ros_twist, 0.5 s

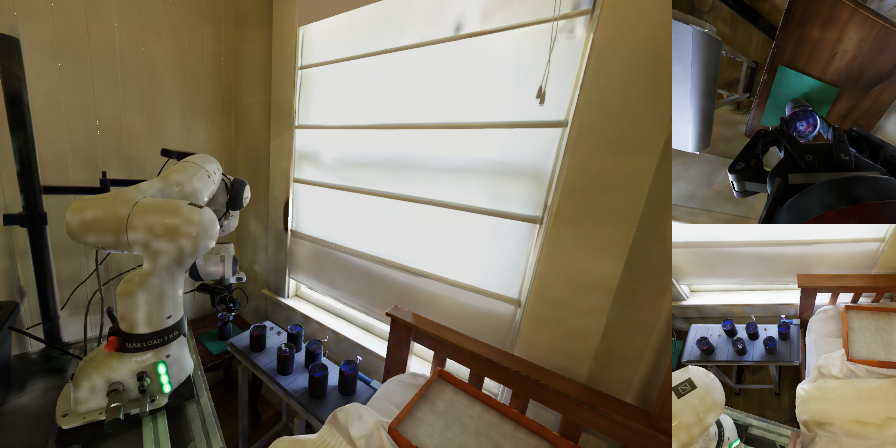R 271 546 -159, -1 -2 -100, -57 82 -1, 61. Camera -13 -613 556, 59 78 -22, 81 -58 7

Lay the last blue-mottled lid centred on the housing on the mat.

twist: {linear: {x: 0.000, y: -0.001, z: -0.027}, angular: {x: 0.00, y: 0.00, z: 0.00}}
gripper: {position: 0.020}
